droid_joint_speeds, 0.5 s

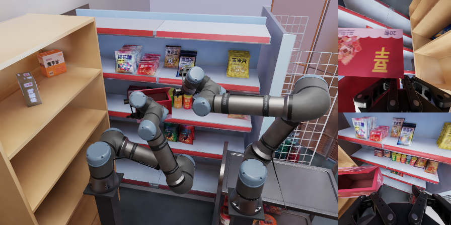R joints -14 -71 -119 -54 53 48, 391 -10 592, 67 20 -72, 31 -95 3, 87. L joints 0 18 -130 -126 36 229, 350 268 556, 81 30 -50, -37 93 -5, 13. Camera -843 -132 1272, 83 14 -54, 17 -99 0

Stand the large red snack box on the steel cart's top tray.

[0.08, -0.03, 0.00, 0.03, -0.03, 0.04, 0.00, 0.00, 0.00, 0.00, 0.00, 0.00, 0.00, 1.00]
